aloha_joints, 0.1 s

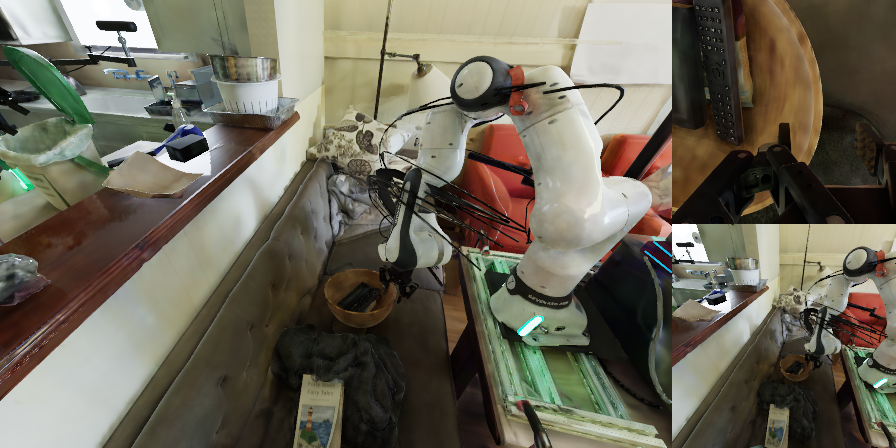R joints -52 47 30 -154 32 200 -121, 317 -94 208, 9 16 -98, -87 49 -1, 50. Camera 397 518 980, 16 -77 -62, -98 -21 1
[-0.916, 0.826, 0.523, -2.679, 0.556, 3.490, -2.120, 0.58]

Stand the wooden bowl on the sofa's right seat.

[-0.877, 0.936, 0.483, -2.610, 0.542, 3.535, -2.130, 0.57]
